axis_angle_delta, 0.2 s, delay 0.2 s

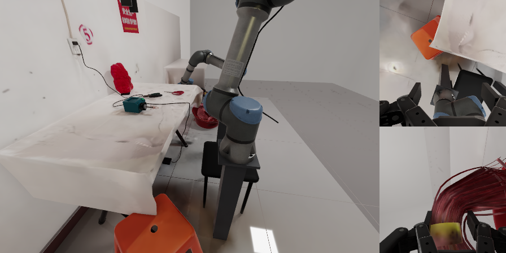R 217 -1004 502, -92 -28 -28, 30 -5 -95, 52. L 334 512 1215, 0 0 -100, 31 -95 0, 86. Camera 121 932 1159, 14 -84 -52, -99 -16 0

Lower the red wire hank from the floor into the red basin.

right position: -0.1 0.3 -0.4; rotation: 0.81 0.06 -0.59 0.3; gripper: 1.6
left gripper: 8.7
